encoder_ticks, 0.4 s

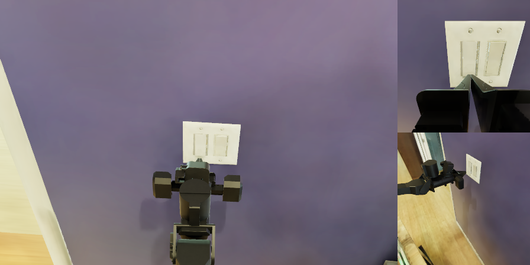R joints -10 105 89 15 2 0, 573 -111 349, 98 -21 -4, -21 -98 -1, 0. Camera -122 11 1096, 72 -12 -68, -16 -99 1
1930,3248,3058,2216,2069,2051,0

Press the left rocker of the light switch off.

1930,3300,3124,2202,2068,2051,0
